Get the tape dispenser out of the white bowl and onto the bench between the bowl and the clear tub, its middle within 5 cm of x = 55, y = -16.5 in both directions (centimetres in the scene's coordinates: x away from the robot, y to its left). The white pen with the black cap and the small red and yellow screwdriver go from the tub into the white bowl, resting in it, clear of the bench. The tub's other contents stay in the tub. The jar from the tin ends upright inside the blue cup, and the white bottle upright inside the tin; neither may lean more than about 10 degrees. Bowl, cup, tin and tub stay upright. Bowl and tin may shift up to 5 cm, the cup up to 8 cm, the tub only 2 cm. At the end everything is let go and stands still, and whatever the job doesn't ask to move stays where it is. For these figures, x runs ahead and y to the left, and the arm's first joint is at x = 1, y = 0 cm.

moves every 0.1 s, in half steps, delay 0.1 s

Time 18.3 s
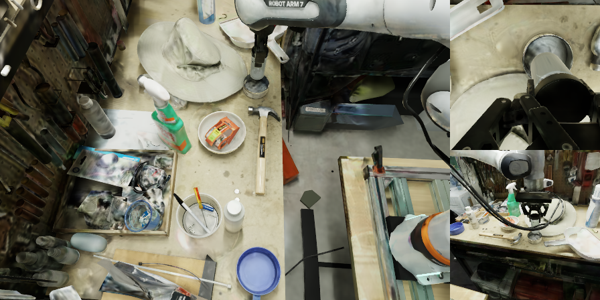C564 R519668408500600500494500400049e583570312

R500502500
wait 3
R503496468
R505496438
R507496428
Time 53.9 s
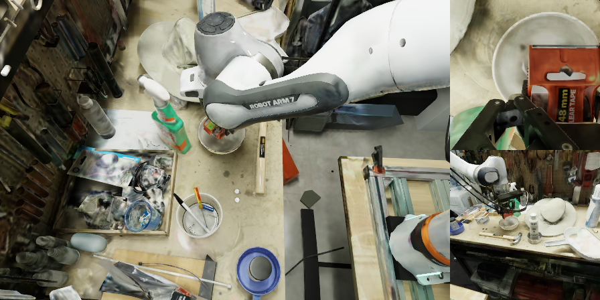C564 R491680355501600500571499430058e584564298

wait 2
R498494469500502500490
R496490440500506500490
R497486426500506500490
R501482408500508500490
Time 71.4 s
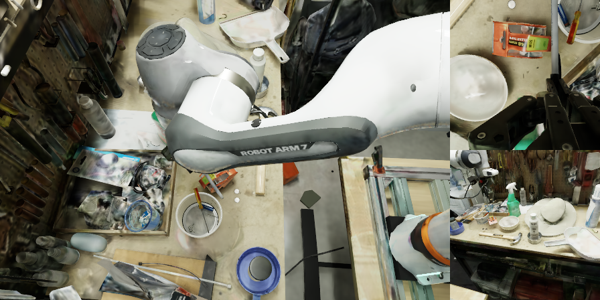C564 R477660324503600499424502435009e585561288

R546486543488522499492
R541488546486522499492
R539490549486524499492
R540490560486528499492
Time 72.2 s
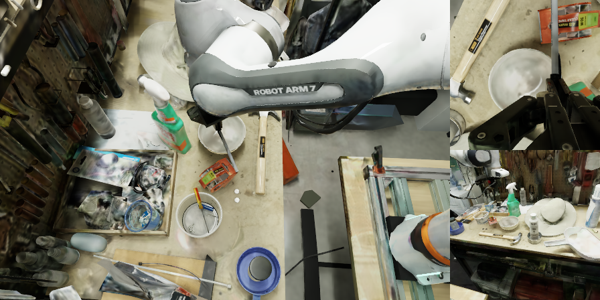C564 R491659344505600493411502454009e588560293

R500500559488522499492
R482510566488522499492
R467520569488524499492
R457528579488526499492
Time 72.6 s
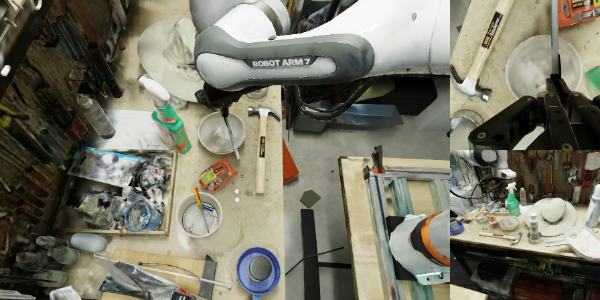C564 R494659354505599490407501464009e587562296

R460526565490522498492
R457534567490514500492
R453540568492508500492
R450546573491504502492
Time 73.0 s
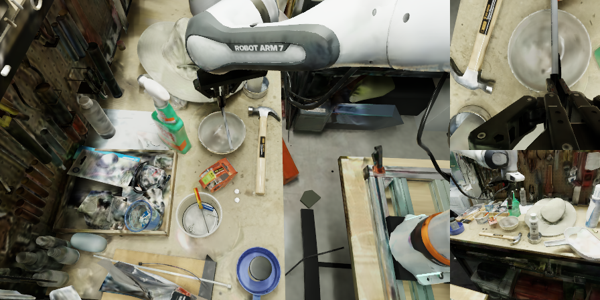C564 R492664365505599487403502474009e580567301

R456538560493500503492
R461554547493498503492
R464562533491496504492
R466564524491496504492
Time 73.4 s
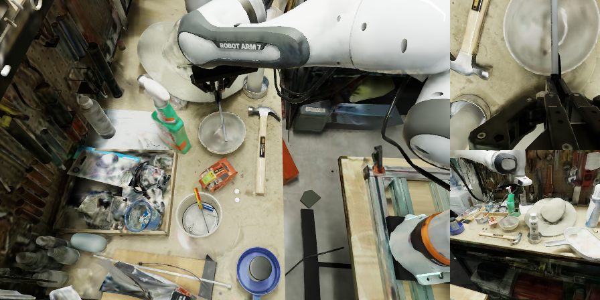C564 R489670373507599488403503476009e573575305

R467560522492496507492
R467548520492496507492
R466540515494498509492
R467534511494498511492
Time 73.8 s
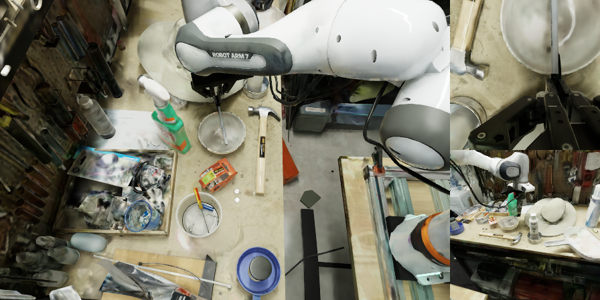C564 R489679376509599486403505476009e570579308

R470530508494498511492
R472526506494498511492
R472526506494498511492
R472526506494498511492
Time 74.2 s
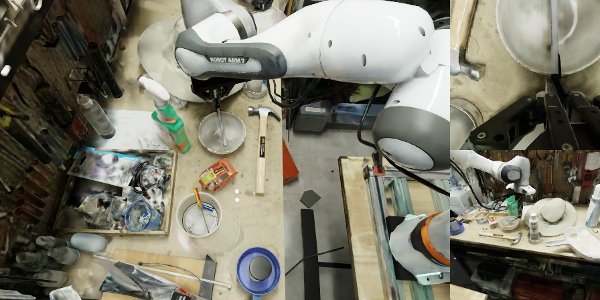C564 R488683376509599486403505476009e568581309

R472526504496498511492
R474522505496498511492
R475518503494498511492
R477512503494498511492
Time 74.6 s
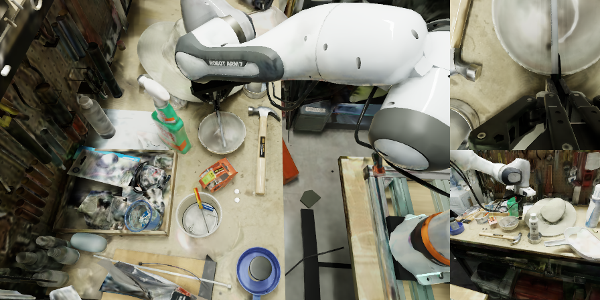C564 R488685376509599487403505476009e568582309

R477510503494498511492
R477508503494498511492
R477508503494498511492
R481506504494498507492
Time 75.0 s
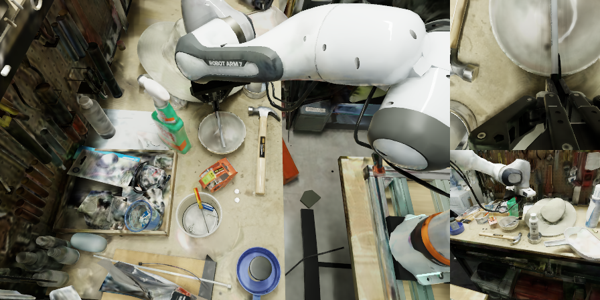C564 R487686376507599486403503475009e568583309

R487504505
R489502504
R494500501
hold
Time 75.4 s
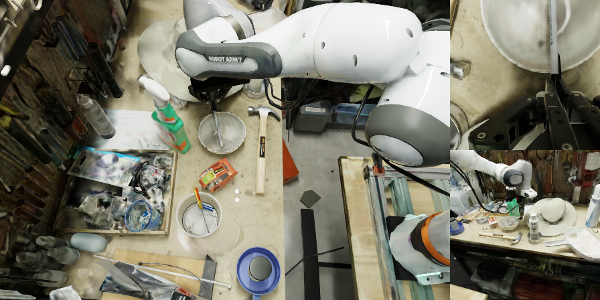C564 R485686377504599484403500475009e567584311

hold
R505498497
R505498497
R505498495
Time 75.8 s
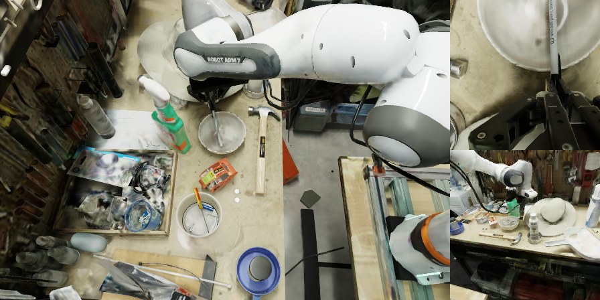C564 R484687377504599484403500475009e567585311

R505498495
R505498497
R504498499
R504498499
hold
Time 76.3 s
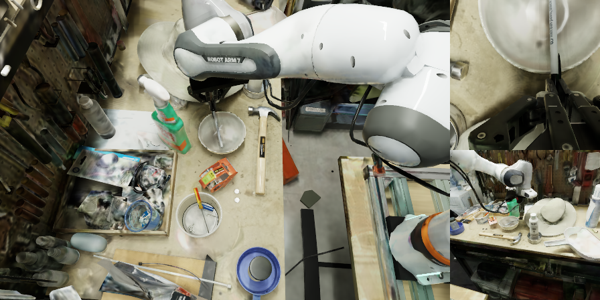C564 R485687377505599483403500474009e567585311

hold
hold
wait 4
R502498500502500500522
R502498498502500500522
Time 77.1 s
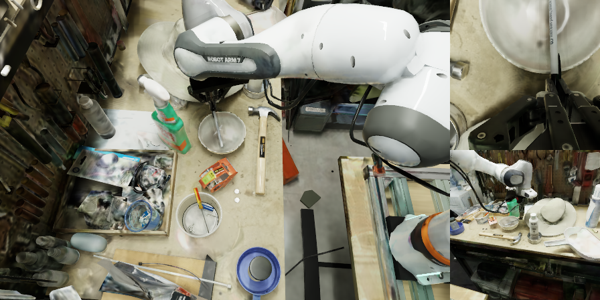C564 R485687377505598483403500475009e567585311

R500498498502500500521
R500498498502500500511
hold
hold
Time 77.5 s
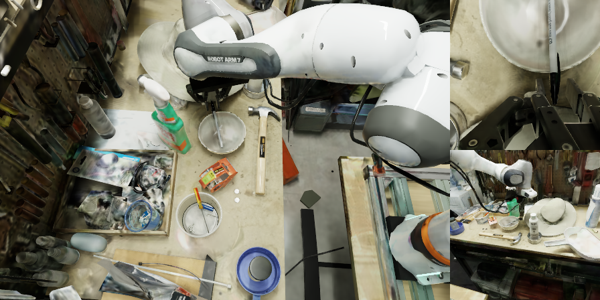C564 R485686377505599484403500474030e567584311

hold
R504502501
hold
hold
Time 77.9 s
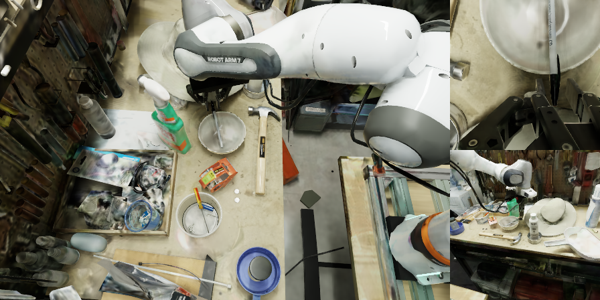C564 R485686376505599484403500474030e567584311

hold
hold
R498466502
R498430500
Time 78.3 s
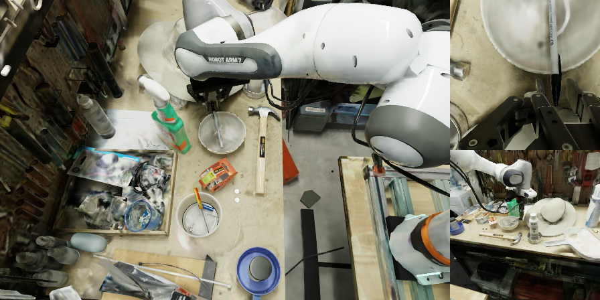C564 R485686377504599484403500475030e568583310

R511404468
R526390434
R538416408498498498500
R547446394500498498500
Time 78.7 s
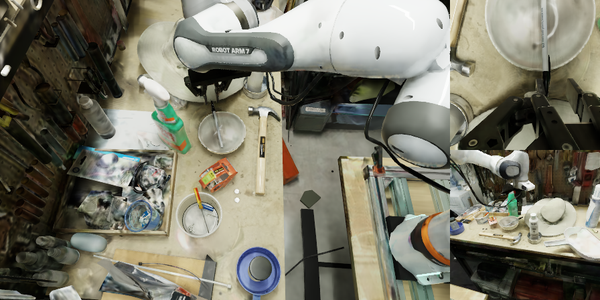C564 R485674373503599486403499475030e571578307

R552474390500498498500
R544492417
R537500422504498501500
R531500423506498501500
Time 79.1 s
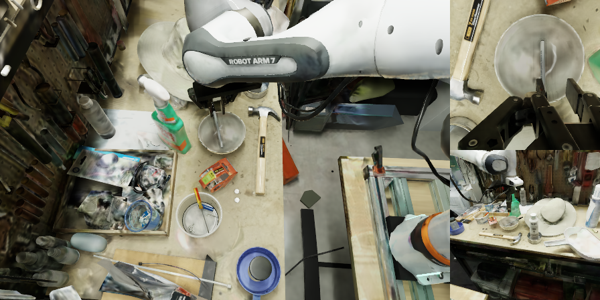C564 R489669358504599486404500473030e580567299

R527500414508498502500
R520496427506498501500
R510494424506498501500
R502494423505498503500
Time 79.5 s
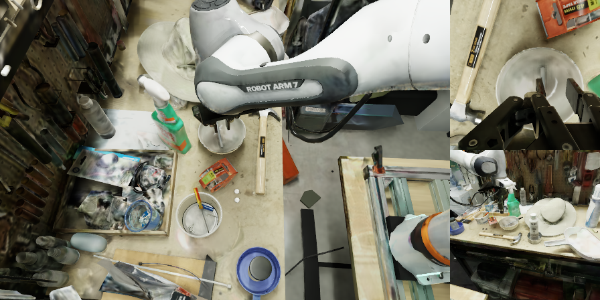C564 R493670346504599489404501472030e586562294

R496496415505498503500
R494496431505498503500
R486494430505498503500
R481494428505498503500
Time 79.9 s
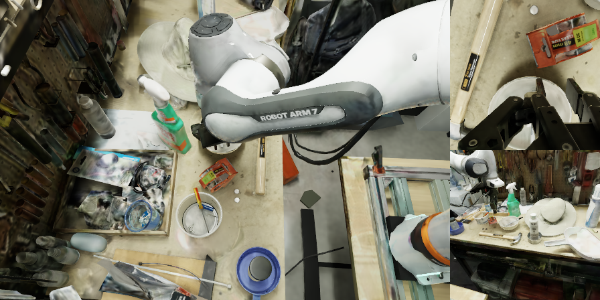C564 R492670334503600491404500471030e590559291

R474494423508498502500
R478494438506498501500
R473494437506500501500
R467494436505500503500
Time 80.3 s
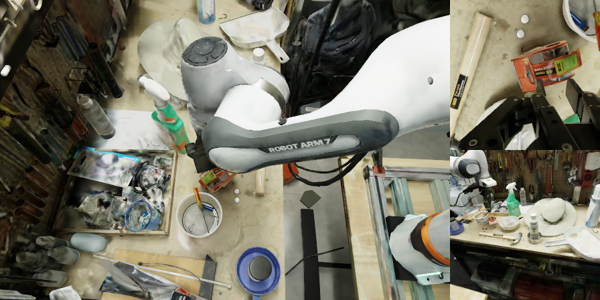C564 R489670321502600494405500469030e592558287

R463494433507500504500
R467496442508498502500
R468496448506498501500
R470496459
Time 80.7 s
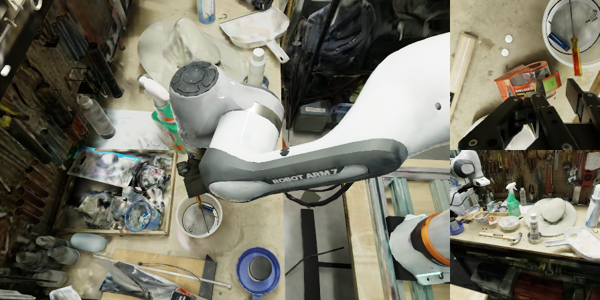C564 R485670311501600496405500468030e592557285

R470496469504500501500
R470496477
R469496481506500501500
R470498486
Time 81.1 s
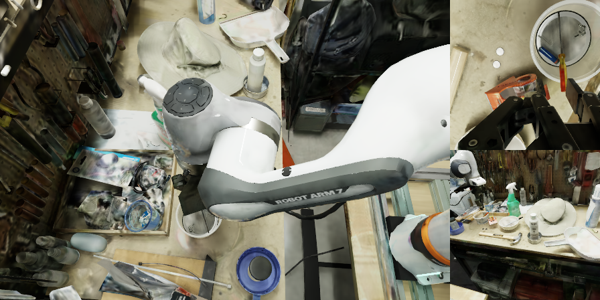C564 R483670305501600497405500468030e591557284

R470498489
R469498491
R469498491
R467498493
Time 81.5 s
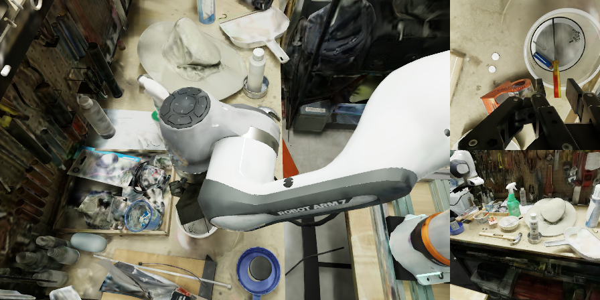C564 R482670302500600498405500467030e591557283

R468500495
R471500502
R472500506
R474500509
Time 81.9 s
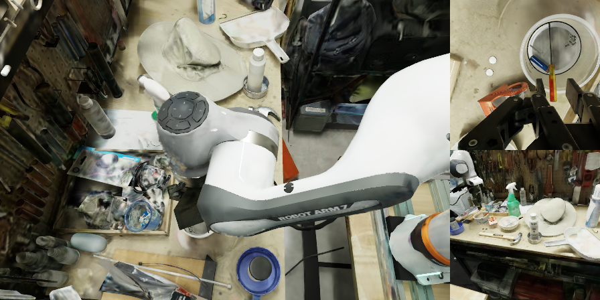C564 R482669300500600498405500467030e591557283

R474500509
R474502509
R476502507
R483502504
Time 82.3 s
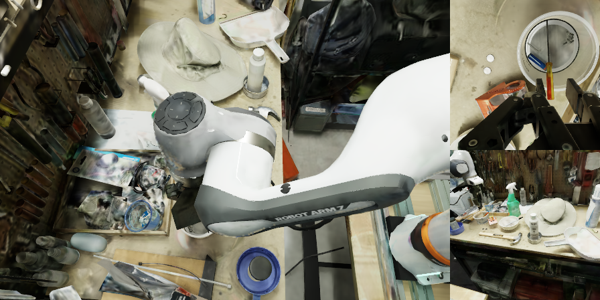C564 R480669300500600499405500468030e590558283

R491500504
R499496504
R505494503
R508494500
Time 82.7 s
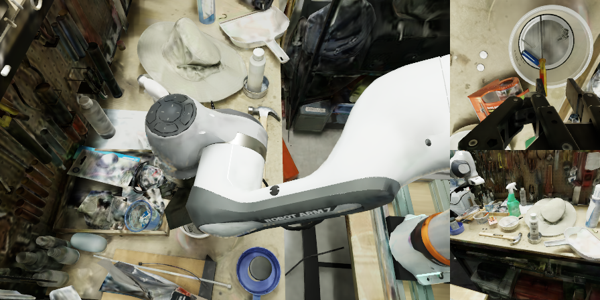C564 R477670301500600500405500468030e587559282

R509496498
R507498497
R507498497
R504496499
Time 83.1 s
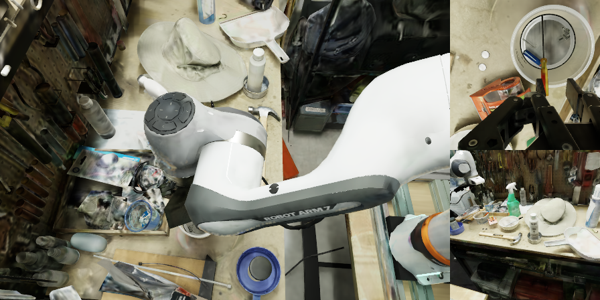C564 R478670301501600500405501468030e587559283

R504496499
R504496499
R504498499
R504498499
R504500499
R504502499
R504502499
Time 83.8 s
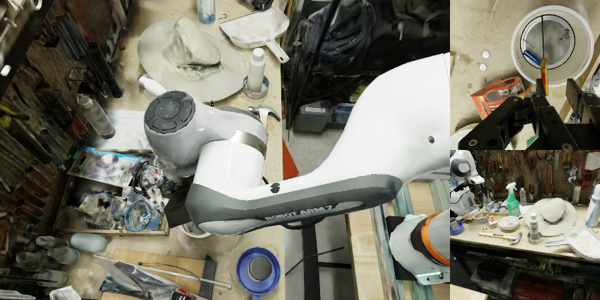C564 R478669301501600499405500468030e588559283

R504502499
R504502499
hold
hold
hold
